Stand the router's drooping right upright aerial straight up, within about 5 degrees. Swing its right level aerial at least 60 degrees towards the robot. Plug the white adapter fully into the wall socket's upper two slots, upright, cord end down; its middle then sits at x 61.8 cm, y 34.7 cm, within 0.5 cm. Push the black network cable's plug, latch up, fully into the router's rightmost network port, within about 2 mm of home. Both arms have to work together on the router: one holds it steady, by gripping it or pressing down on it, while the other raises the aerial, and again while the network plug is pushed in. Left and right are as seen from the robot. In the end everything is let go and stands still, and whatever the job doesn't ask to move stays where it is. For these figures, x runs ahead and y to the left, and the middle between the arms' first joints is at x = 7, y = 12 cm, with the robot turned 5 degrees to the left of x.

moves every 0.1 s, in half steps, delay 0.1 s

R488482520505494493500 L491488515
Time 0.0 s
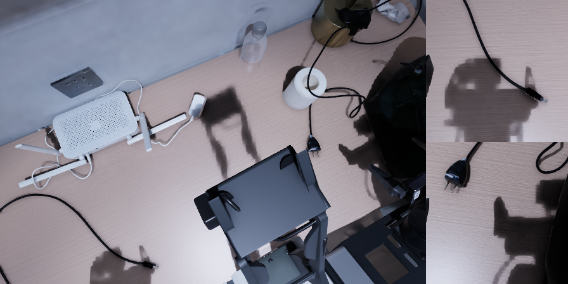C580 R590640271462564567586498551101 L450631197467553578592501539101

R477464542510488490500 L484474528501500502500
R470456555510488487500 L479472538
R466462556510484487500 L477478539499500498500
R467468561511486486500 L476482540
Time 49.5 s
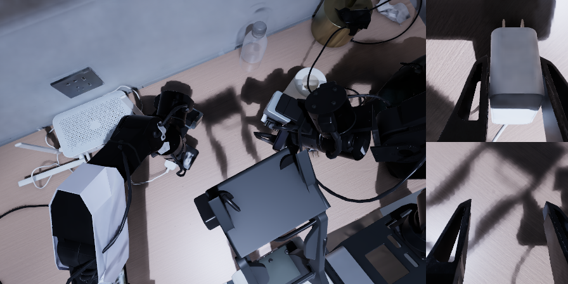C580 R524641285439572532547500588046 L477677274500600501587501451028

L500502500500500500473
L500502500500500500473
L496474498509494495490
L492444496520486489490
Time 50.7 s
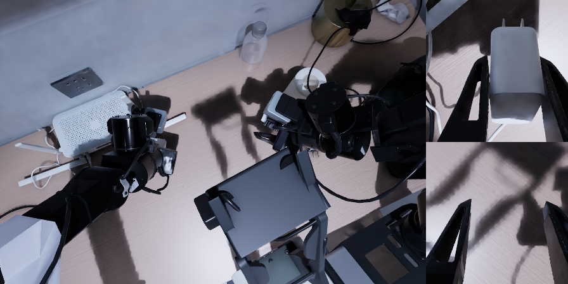C580 R524641285439572532547500588046 L466661275502592539598506482028

L440466505531470500490
L441468504531470500490
L441470504528470500490
L444472504528470500490
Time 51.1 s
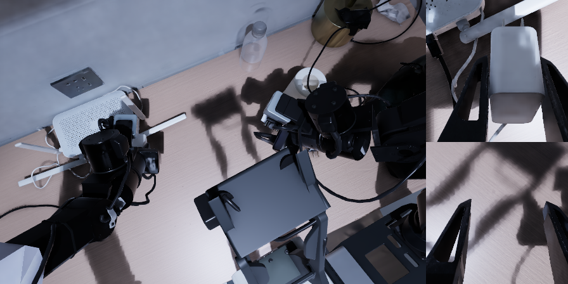C580 R524641285439572532547500588046 L456656276493582557600506503028

L445472506530472502490
L448476506527474501490
L451478509527476501490
L453480512525478503490
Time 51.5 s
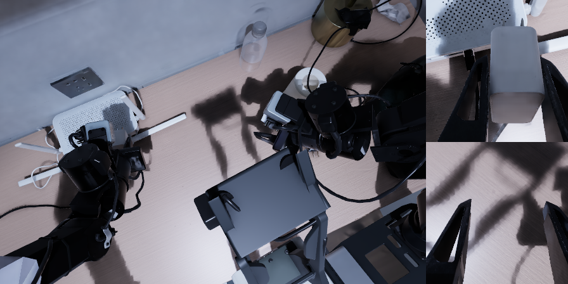C580 R524641285439572532547500588046 L447651278482570570598503522028

L459484513523482502490
L464488516520486502490
L468492518520486502490
L470492520520488502490
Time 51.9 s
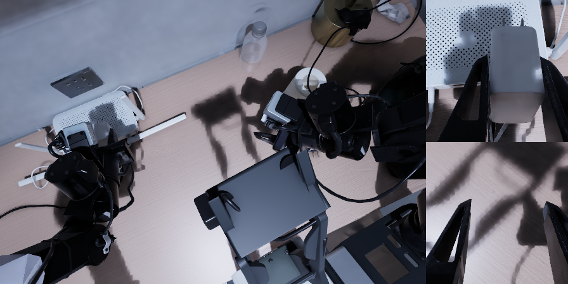C580 R524641285439572532547500588046 L439647281473557578594499533028

L465490533527488504490
L463488543531490506490
L474498531519492505490
L479504528513494503490
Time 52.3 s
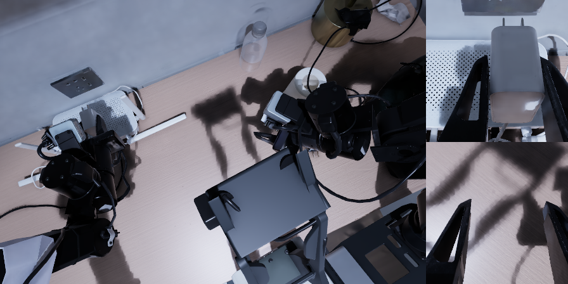C580 R524641285439572532547500588046 L433644288466541584592495539028

L481500531513496503490
L478494530514496504490
L483498524510496502490
L487500519
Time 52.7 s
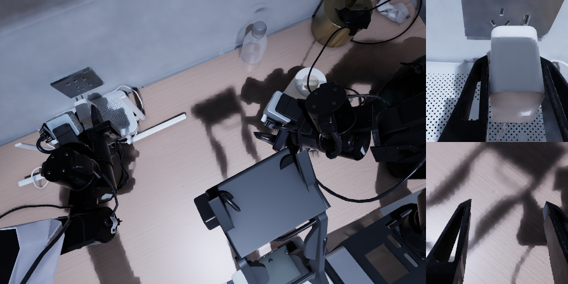C580 R524641285439572532547500588046 L430644293463534586591494541028

L488498517
L490498516
L490498516
L490498513
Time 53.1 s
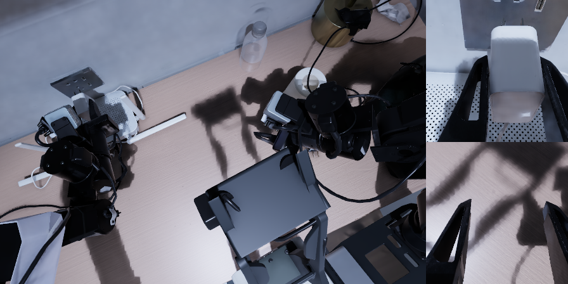C580 R524641285439572532547500588046 L429644296462533586591494542028

L490498513
L493496508
L495496504
L496498501
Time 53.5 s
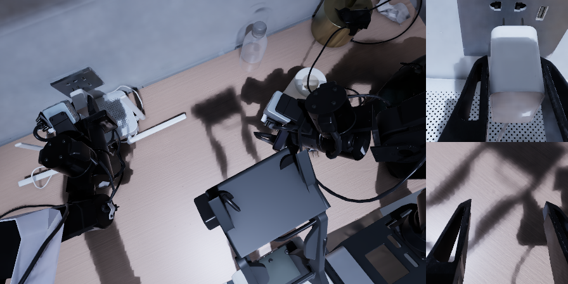C580 R524641285439572532547500588046 L428644298462533586591494542028

L496498501
L497496500
L497496500
L498496501
L497496500
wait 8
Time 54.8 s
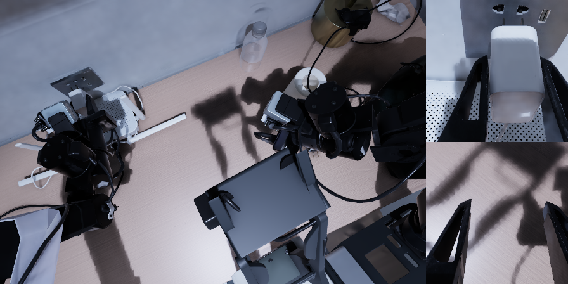C580 R524641285439572532547500588046 L427644298462533587590493542028

L498500501
L497498503501500502490
L495496504
L495496507500500503490
L495500507
L496500508
L495502509
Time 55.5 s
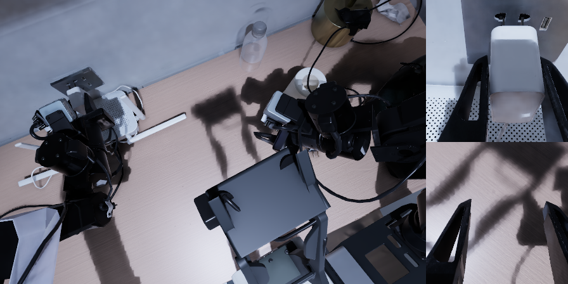C580 R524641285439572532547500588046 L426643299462532587590494542028

L495500509
L496500511
L496500511
L496500508
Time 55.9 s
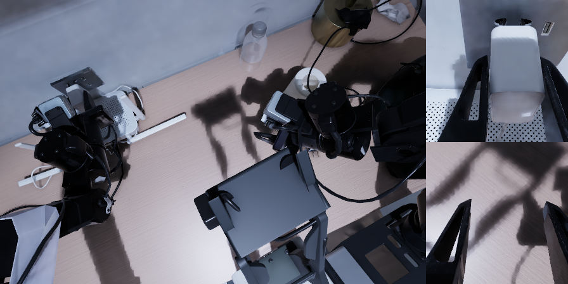C580 R524641285439572532547500588046 L426643301462533586590494542028

L498500504
hold
hold
L498498504
L498496507
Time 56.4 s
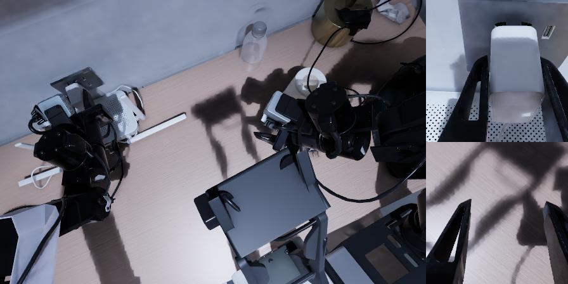C580 R524641285439572532547500588046 L425643301462532586590494542028

L496496508
L496496508
L496494508
L496494511
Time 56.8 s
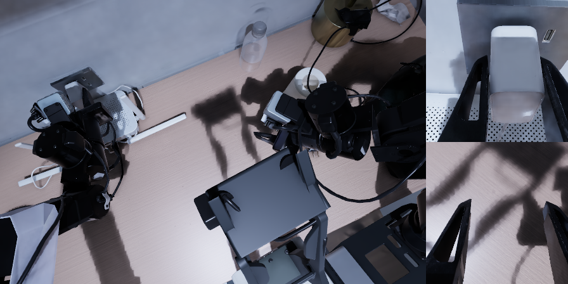C580 R524641285439572532547500588046 L425643302462533586591495542028

L494492512504500502490
L493488513507500502490
L493486516507500502490
L492486519507500502490
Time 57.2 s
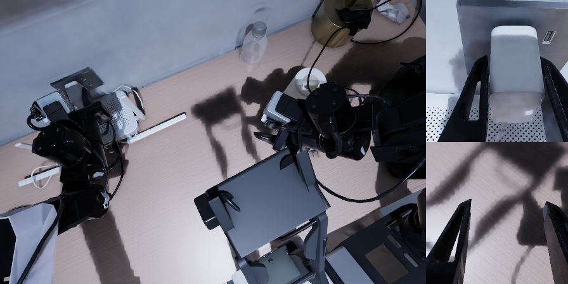C580 R524641285439572532547500588046 L425643302462534586591495542028

L492484519507500502490
L493484516506502501490
L491480520507502502490
L489480522510500502490
